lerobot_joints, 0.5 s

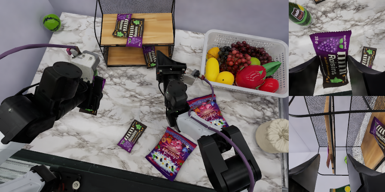R joints 34 123 65 58 21 89, 513 -14 157, 98 19 -3, -2 -1 -100, 50. L joints -30 74 74 -46 -13 -13, 309 175 234, 70 -12 -71, -17 -99 0, 53. Camera 134 -29 779, 32 7 -94, 18 -98 -1
{"right_j1.pos": 33.7, "right_j2.pos": 123.3, "right_j3.pos": 64.5, "right_j4.pos": 58.1, "right_j5.pos": 20.7, "right_j6.pos": 89.4, "right_grip.pos": 58, "left_j1.pos": -29.8, "left_j2.pos": 73.6, "left_j3.pos": 73.5, "left_j4.pos": -46.3, "left_j5.pos": -13.2, "left_j6.pos": -13.5, "left_grip.pos": 61}

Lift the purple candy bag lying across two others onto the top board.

{"right_j1.pos": 31.8, "right_j2.pos": 128.2, "right_j3.pos": 76.9, "right_j4.pos": 49.5, "right_j5.pos": 18.4, "right_j6.pos": 89.0, "right_grip.pos": 58, "left_j1.pos": -29.8, "left_j2.pos": 73.6, "left_j3.pos": 73.5, "left_j4.pos": -46.3, "left_j5.pos": -13.2, "left_j6.pos": -13.5, "left_grip.pos": 23}
